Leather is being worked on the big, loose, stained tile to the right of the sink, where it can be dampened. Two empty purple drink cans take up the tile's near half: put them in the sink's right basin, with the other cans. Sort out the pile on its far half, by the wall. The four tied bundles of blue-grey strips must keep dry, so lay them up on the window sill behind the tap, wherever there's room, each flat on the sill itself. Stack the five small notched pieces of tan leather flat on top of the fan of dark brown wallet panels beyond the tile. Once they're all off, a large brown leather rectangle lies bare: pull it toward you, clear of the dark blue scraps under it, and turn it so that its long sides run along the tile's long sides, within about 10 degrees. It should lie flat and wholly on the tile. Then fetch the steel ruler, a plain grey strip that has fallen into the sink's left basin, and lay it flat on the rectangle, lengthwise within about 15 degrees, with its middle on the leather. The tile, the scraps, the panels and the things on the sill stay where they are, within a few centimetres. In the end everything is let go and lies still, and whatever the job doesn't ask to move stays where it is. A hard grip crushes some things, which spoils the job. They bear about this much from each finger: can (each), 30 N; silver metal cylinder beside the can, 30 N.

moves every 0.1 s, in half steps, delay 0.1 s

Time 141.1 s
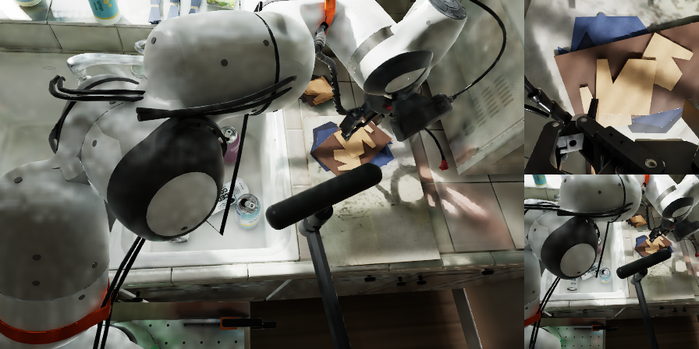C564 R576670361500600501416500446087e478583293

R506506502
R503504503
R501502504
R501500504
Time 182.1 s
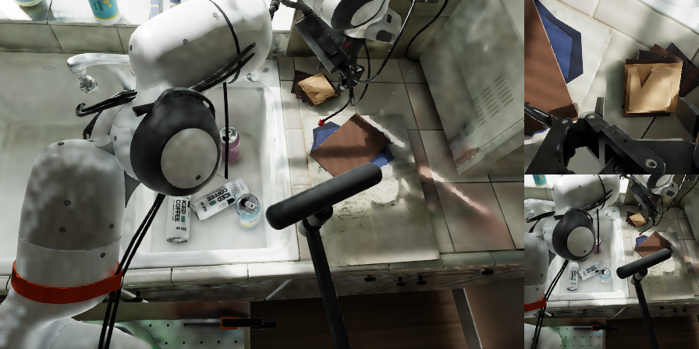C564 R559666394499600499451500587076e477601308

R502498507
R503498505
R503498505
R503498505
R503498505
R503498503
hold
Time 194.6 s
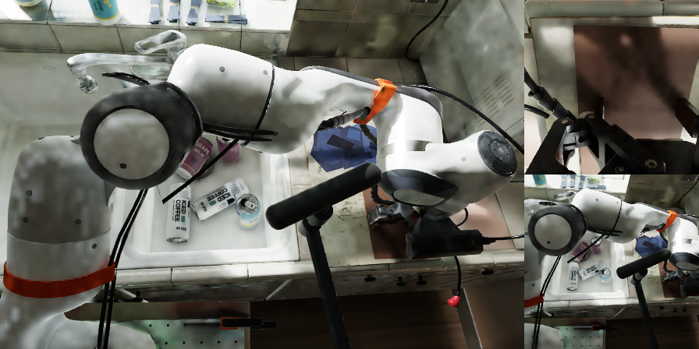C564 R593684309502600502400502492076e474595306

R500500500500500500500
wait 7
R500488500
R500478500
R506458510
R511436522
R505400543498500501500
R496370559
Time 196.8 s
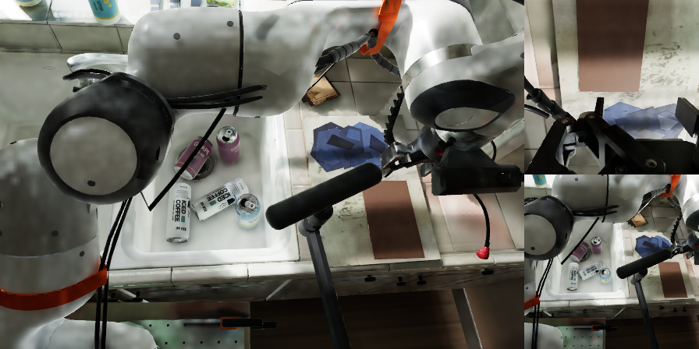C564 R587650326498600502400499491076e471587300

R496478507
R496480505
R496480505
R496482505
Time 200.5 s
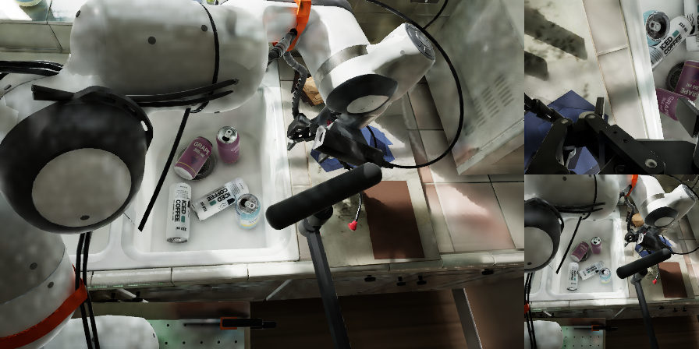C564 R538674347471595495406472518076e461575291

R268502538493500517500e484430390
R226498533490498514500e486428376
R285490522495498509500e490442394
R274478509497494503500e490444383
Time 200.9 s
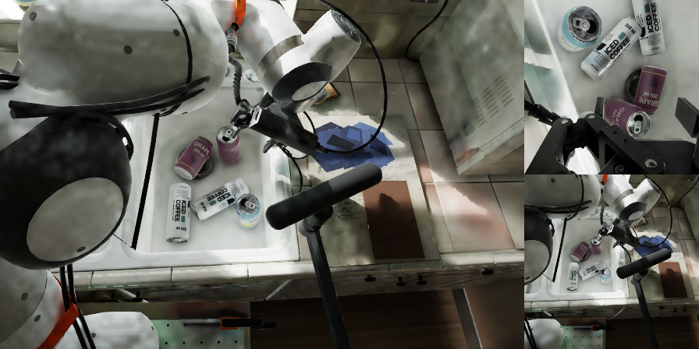C564 R506678353464592488408466521076e457568281

R265470488496490499500e497448375
R239464470496488493500e501448359
R298466472500490494500e505460381
R302458459505488489500e509464374
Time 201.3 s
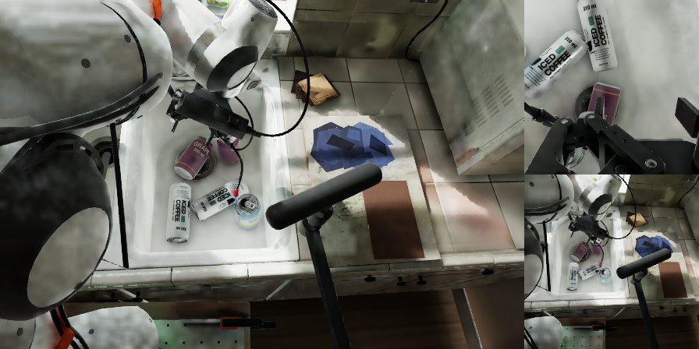C564 R472678353465591480407469518076e454562269

R311456440506488485500e515470369
R299454423510486480500e519476360
R295454409515484475500e526482352
R311454401521486475500e531488349
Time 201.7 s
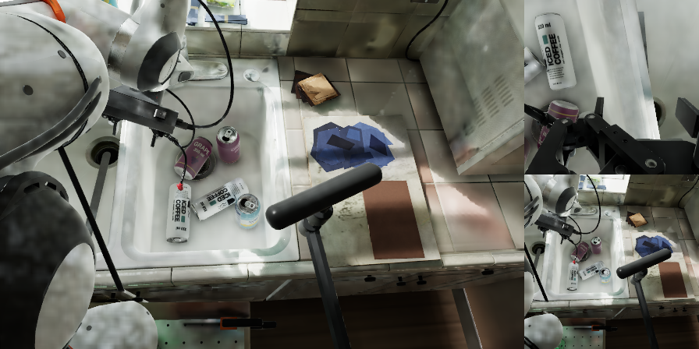C564 R443674346474594476403477512076e454558256

R342456397525488476500e538496353
R374460399529490477500e542504360
R401466407531490479500e543510371
R421472418532492482500e542514383
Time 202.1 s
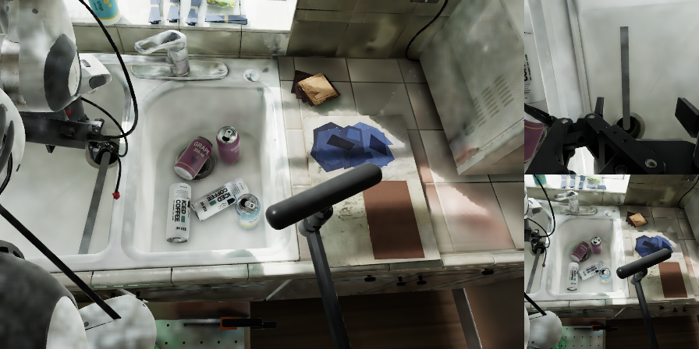C564 R418670333489598482401490503076e456557240

R438476429531494486500e540518397
R453478444528496489500e536518412
R468480458525498492500e532518428
R479482471520498495500e528514443
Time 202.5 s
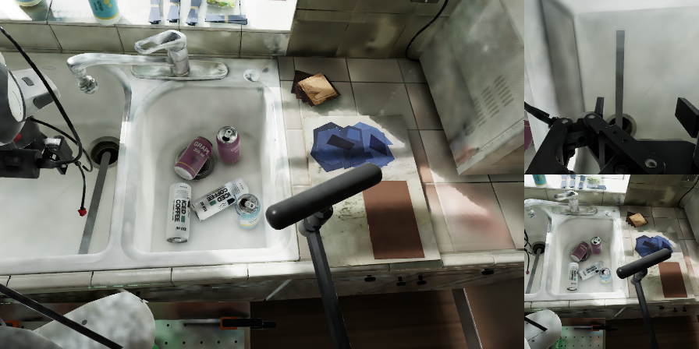C564 R409669323498600492400497499076e460558229

R488484484516498496500e522512458
R492484492513500499500
R495484496511500499500
R495484496511500499500
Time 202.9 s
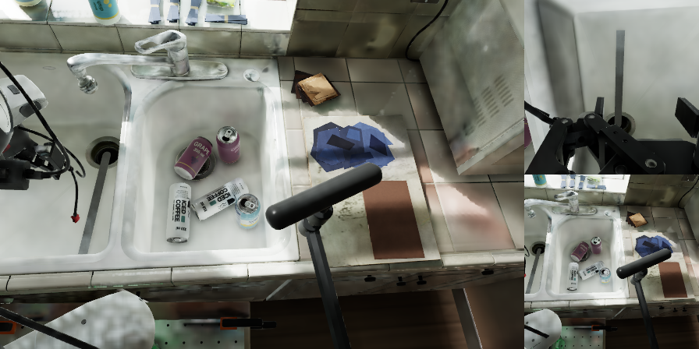C564 R407668320499600496400499498076e462559225

R495484496511500499500
R493484496510500501500
R493486494508500500500
R495490495
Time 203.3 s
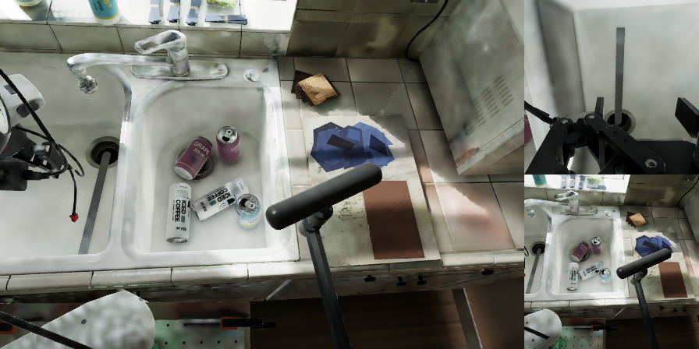C564 R407668320500600498400500498076e462559224

R499494496
hold
hold
R499504504
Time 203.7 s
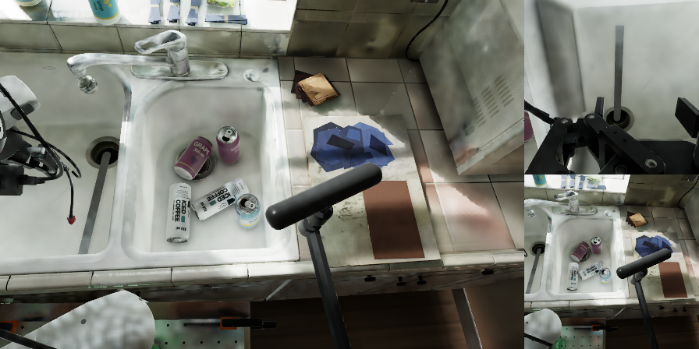C564 R407666319499600500400499498076e464560221

R499504504
R499504504
R499504504
R499504504
R499504504
R499504504
R499504504
R499502504
R499502504
hold
R499498504
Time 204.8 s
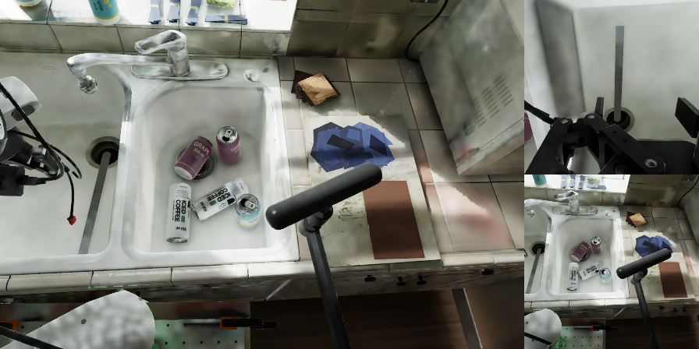C564 R407667319500600500400500498076e463560222

R499496504
R499494504
R499496502
hold
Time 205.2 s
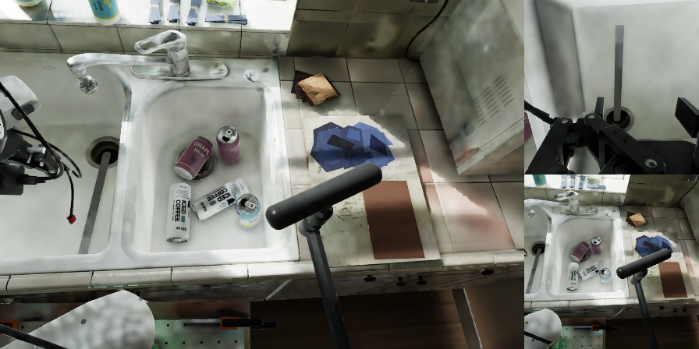C564 R406667320499600500400499498076e463560222

hold
hold
R502512499498500499460
R502524499498500499460
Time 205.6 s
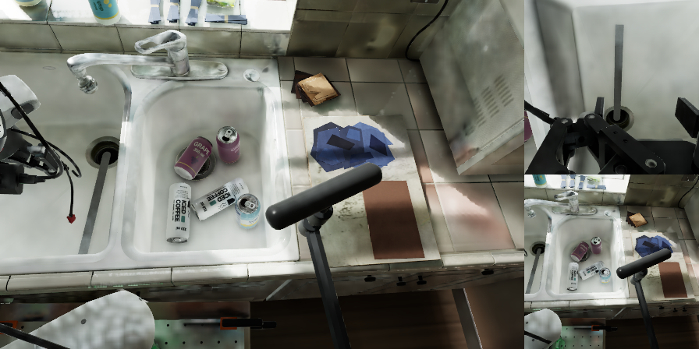C564 R406667320499600500400500498076e463560223

R501556504498500499460
R497584512498500501476
R496626522496500501491
R495656528
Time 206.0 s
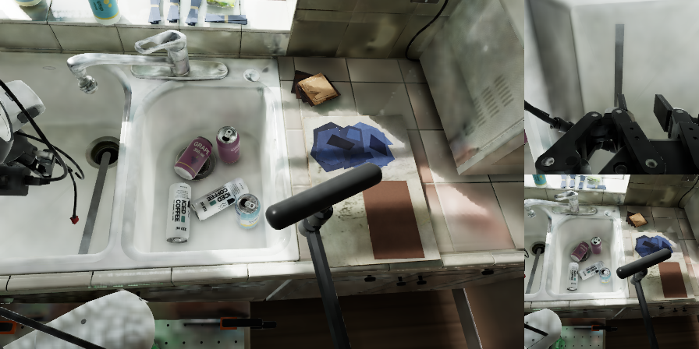C564 R406673321500600500400500499035e460558228

R494678536494500500500
R493688540492500500500
R493684542492500500500
R488676542491500502500
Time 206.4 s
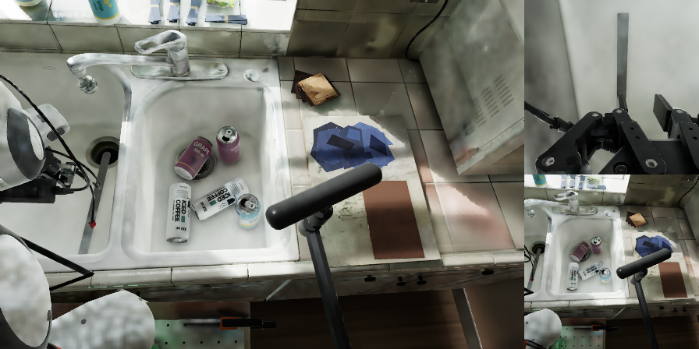C564 R406698327501600498400501500034e448557248

R487656542491500502500
R487640542493500502500
R491620535
R493604525
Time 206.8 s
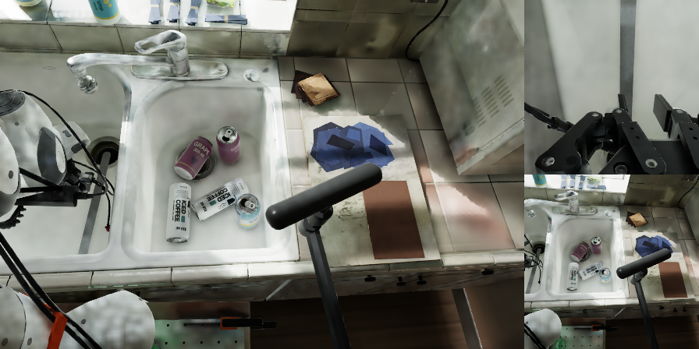C564 R406721332502600494400502500034e434564271

R496582515
R500566508
R503544505
R503528503
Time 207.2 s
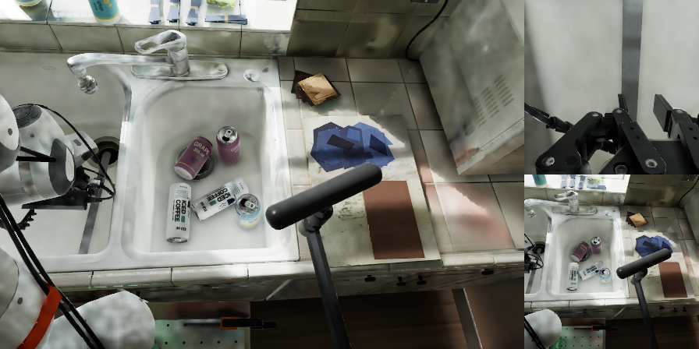C564 R406735334503600493400503500034e426573283

R501512502
hold
R499496502
R500494500
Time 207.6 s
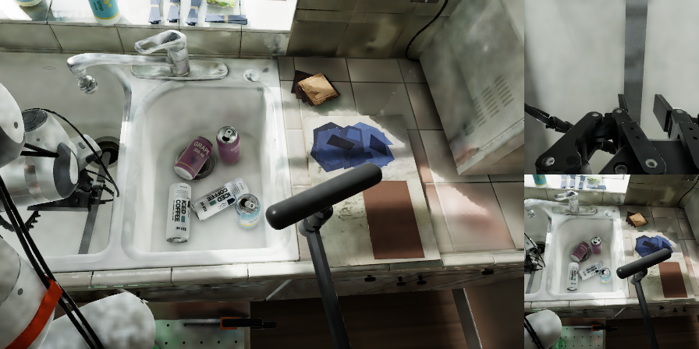C564 R406739335503600493400502500034e425575287

R500494500
R502494499
R503494497
R502494494
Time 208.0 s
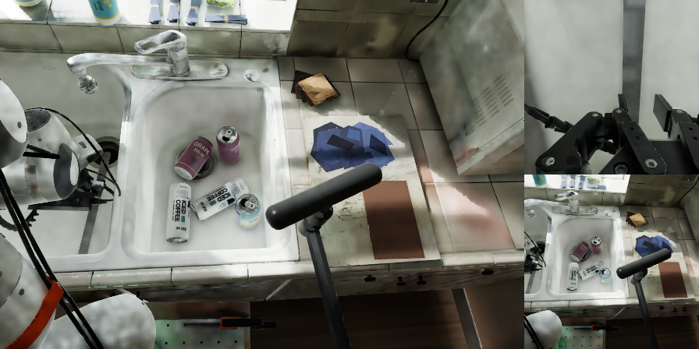C564 R406739335500600493400500500034e426575287

R502494492
R500494492
R502494494
R501494496
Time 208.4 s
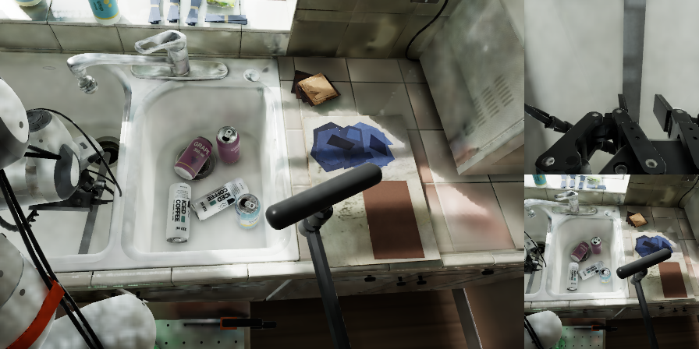C564 R406739335500600493400500500034e426575287

R501492498
R501492498
R501494498
hold
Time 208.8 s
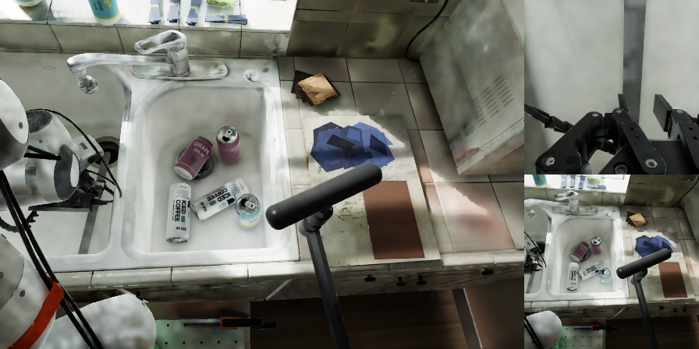C564 R406738335500600494400500500034e426575287

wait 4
R501512502
R501522502498500499500
R503534503
R503548503
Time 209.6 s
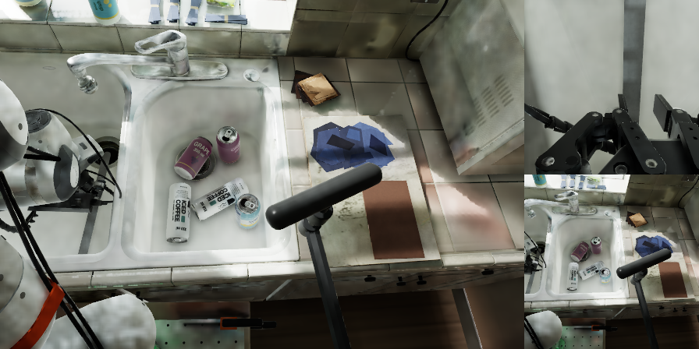C564 R406738334500600494400500500034e426575286

R503556503
R500560506
R499556510
R496548514
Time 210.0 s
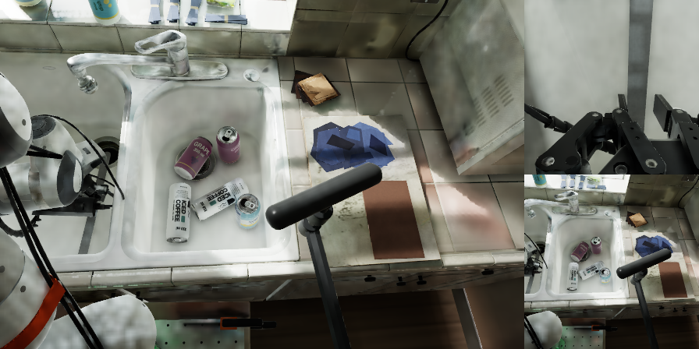C564 R407742333500600493400500500034e426577289

R494540515
R493534517
R494528515
R494526515
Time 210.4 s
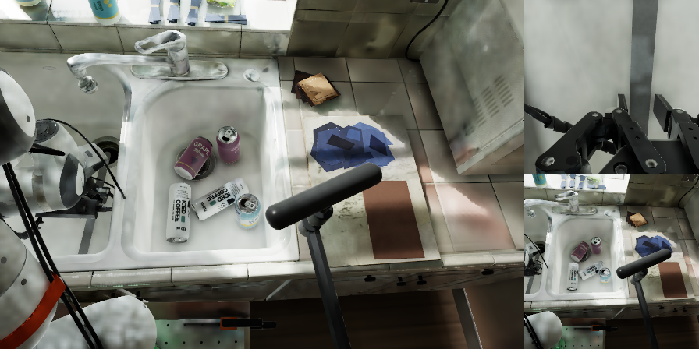C564 R407745333501600493400501500034e425579291

R494526515
R494526515
R494526513
R494526513
R494526513
R495526511
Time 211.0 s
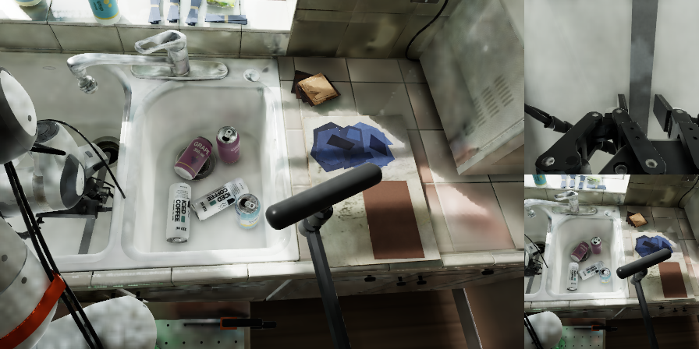C564 R407746333500600493400500500034e425580292

R497520510
R498512506
R499504504
R498504499
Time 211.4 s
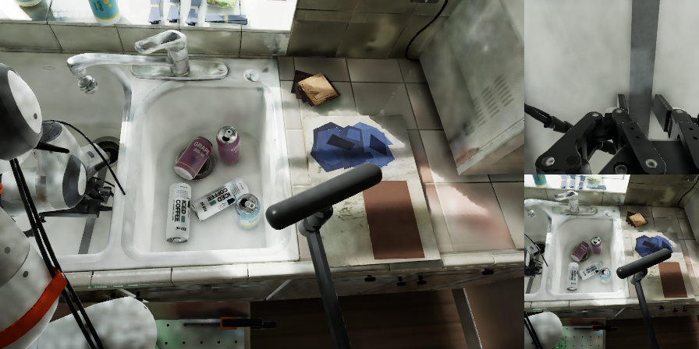C564 R407748334500600493400500500034e424582294

R500504500
R500504500
R500504500
R500504500
R500504500
R500504500
R500504500498498499466
R500504500498498499466
R501504498498500499466
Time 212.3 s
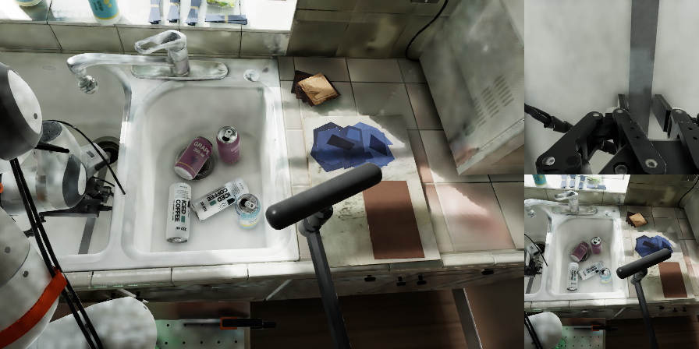C564 R406748335500600493400500500028e424582294

R502500492498500499476
R502500492498500499476
R502500492498500499476
R502500492
R502500492
R502500492
R502500492
R502500492
R502500492
R502500492
R502500492
R502500492
R502500492
R502500492
R502500492
R502490492
R502480492
R502454492
R502426494
R503386497502502492490
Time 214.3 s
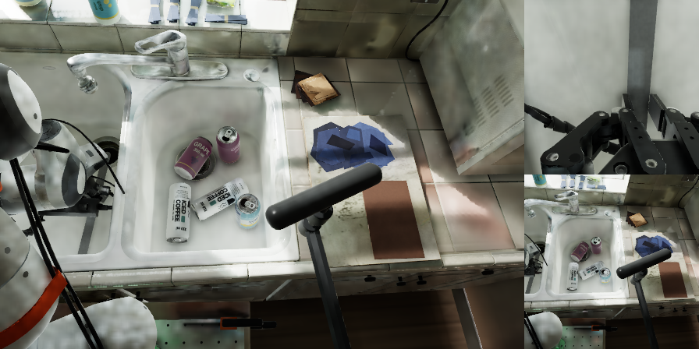C564 R406748334500600492400500500024e424581293

R504348501507504489490
R504312501513506481490
R500288494518508474490
R499276487517510476490
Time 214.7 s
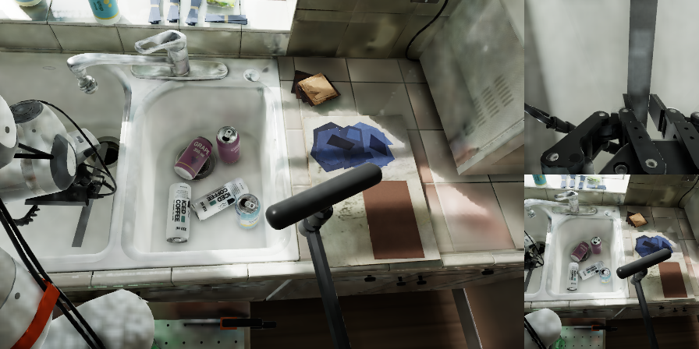C564 R407732337507600493400507501024e427572281

R498274485518510480490
R503278488515512492490
R510284494512512501490
R522308494509512511490
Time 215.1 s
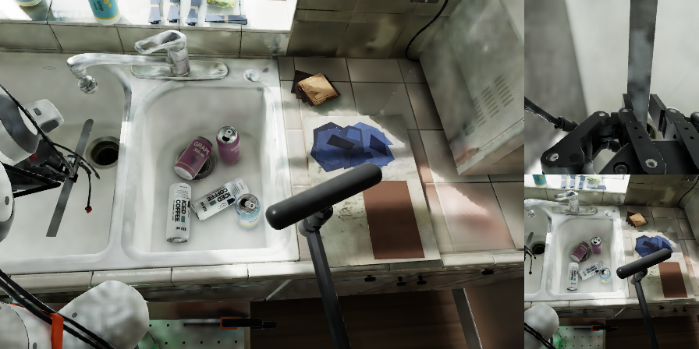C564 R405702335516599497402517505024e439560261

R531330492510512517490
R552362462507512521490
R569386430506512524490
R573416406504512522490
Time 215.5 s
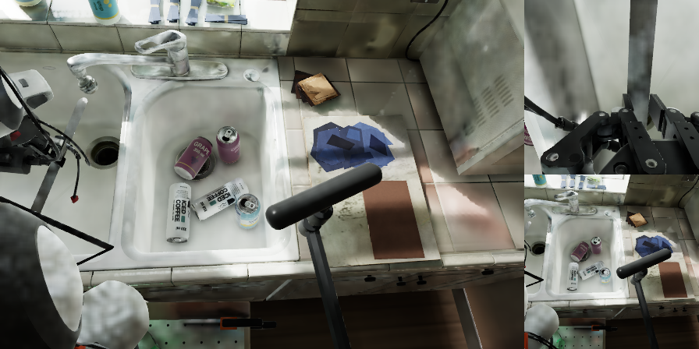C564 R409679333510599497401510511024e456557244

R570436395505510520490
R552452408508506515490
R538462429509504511490
R524474459509502506490
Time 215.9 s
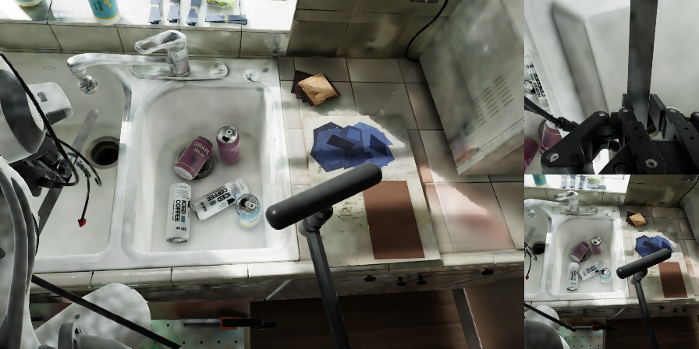C564 R417671320501600495401502516024e472561227

R517480482508502502490
R513486497508502500490
R512488503507502498490
R511488505507502498490
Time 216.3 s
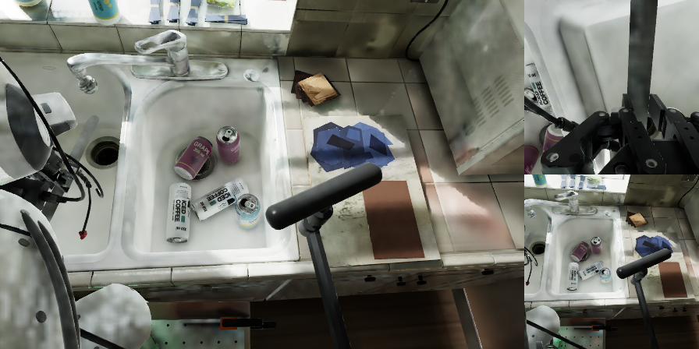C564 R418669316499600496401499517024e477564221

R511486505507502498490
R511486505507502498490
R510488503507502498490
R506492500
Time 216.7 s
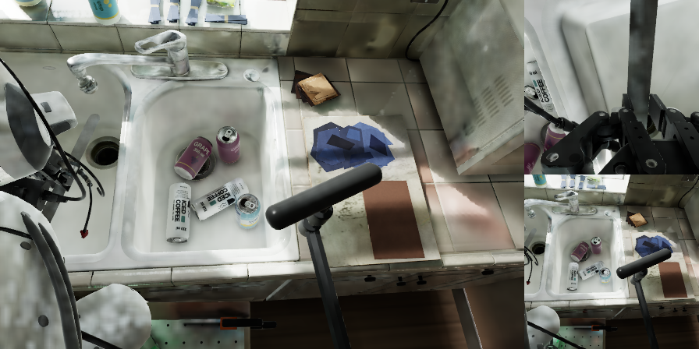C564 R419669317499600498401500516024e477564220

R503496497
hold
hold
hold
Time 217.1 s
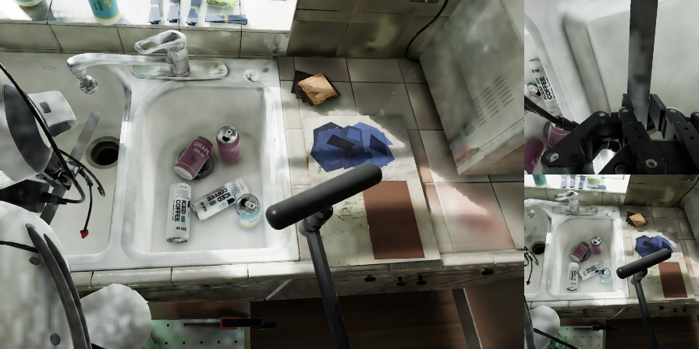C564 R420668316499600499402500517024e479565218

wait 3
R501500504e496498505
R506500510498500501490e492494508
R515498521e486490513
R527496532493500504490e478486521
R539494548490498506490e467480530
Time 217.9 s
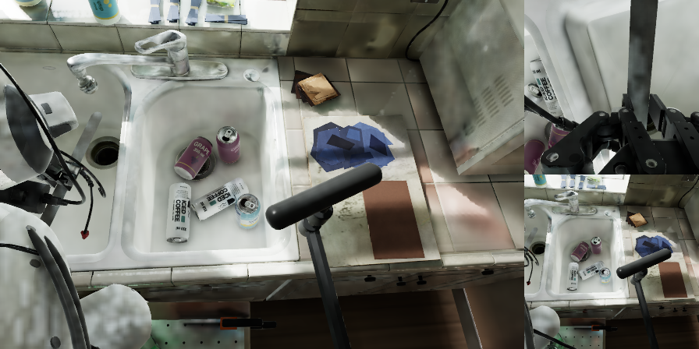C564 R421668317499600499402500518024e478565218

R552494562487496509490e457472544
R562496575485498510490e446466560
R573498582484498514490e441462573
R585500590483498516490e435462586
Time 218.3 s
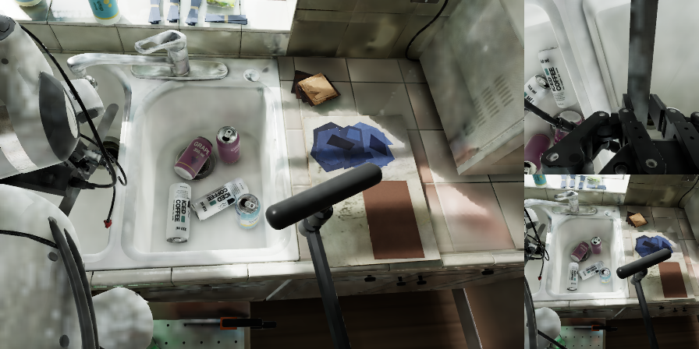C564 R430666323497600498402497518024e475564219

R602502596483498516490e434464596
R620502599485500517490e434466606
R641504600487500517490e437470616
R660508597491500516490e440476621
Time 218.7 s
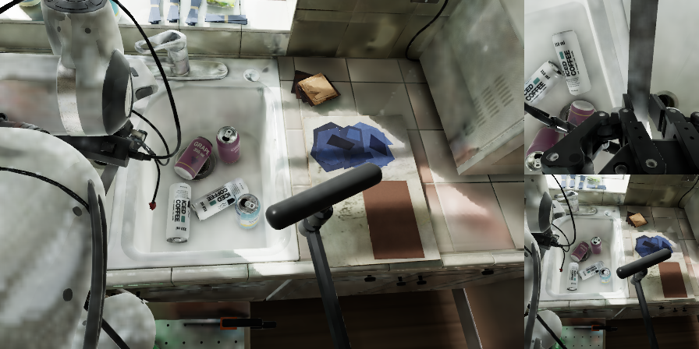C564 R446665335490599493402491518024e469560227

R679510590496500515490e447484627
R695510582498500514490e454490631
R711510570501500511490e463498635
R725508557504498507490e473506638
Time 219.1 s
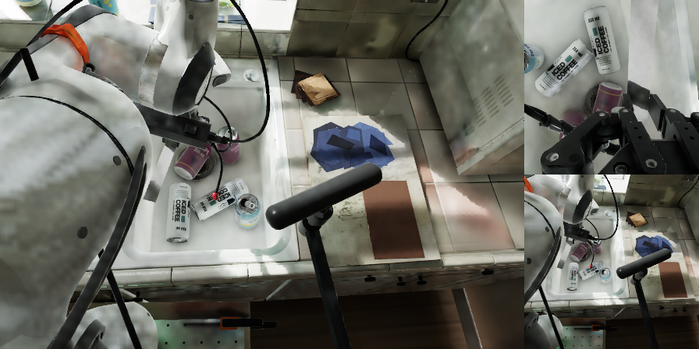C564 R474665345483598492403485519024e463558240

R735508543507498504490e483514638
R741506528508496500490e493522639
R743504512509494498490e504528636
R741500497508492494490e514536632
